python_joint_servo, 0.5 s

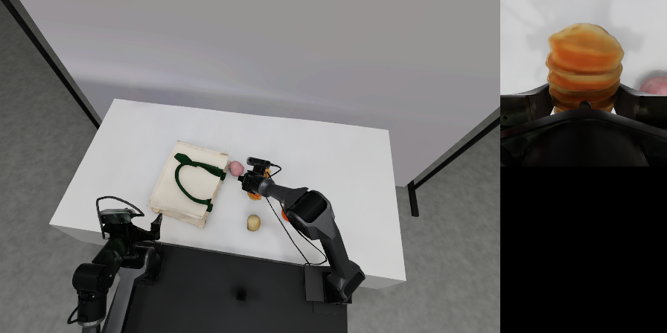R joints 46 128 -80 -33 41 83, 356 -27 76, 41 -11 -91, 21 98 -2, 61. L joints -1 0 -27 -2 65 3, 106 305 291, 84 -5 -54, 5 100 -1, 99. Camera -138 -23 1086, 49 3 -87, 11 -99 2
right.servo_j([0.799, 2.227, -1.398, -0.569, 0.717, 1.456])
right.gripper.move(0.061)
left.servo_j([-0.014, -0.005, -0.463, -0.029, 1.132, 0.060])
left.gripper.move(0.099)

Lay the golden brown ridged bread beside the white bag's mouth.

right.servo_j([0.959, 2.271, -1.492, -0.547, 0.772, 1.462])
right.gripper.move(0.046)
